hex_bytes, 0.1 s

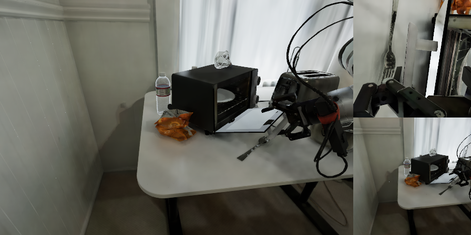R 307 283 508, -70 54 46, -46 -84 29, 81. Camera 366, 0 46 89, 100 -1 0

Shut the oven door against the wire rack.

7D98E283979680A7FE096
